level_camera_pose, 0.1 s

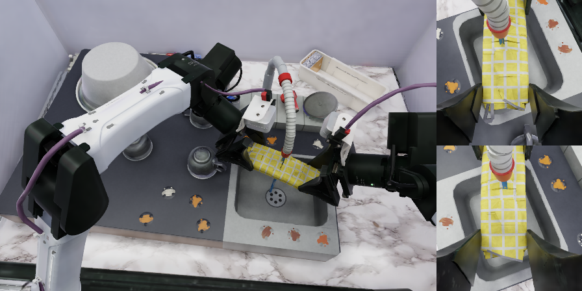R 185 521 249, -78 51 37, 44 2 90, 57. L 79 521 302, 77 51 -39, -45 -1 -89, 58. Camera 695, 0 85 52, 100 0 0
R546630312422551537544502590057 L520630325577551461455499411058

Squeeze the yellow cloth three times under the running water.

R546631313421546539545502589016 L520634326579547460455498411017
